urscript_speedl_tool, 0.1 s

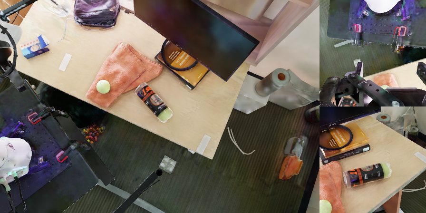R -453 746 239, -3 92 -39, -68 27 68, 88. Camera 1208, 0 98 21, 100 0 0

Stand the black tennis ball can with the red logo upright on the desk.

speedl(in_tool([-0.195, -0.088, 0.011, 0.30, -0.01, -0.50]), a=5)
rq_move(0)
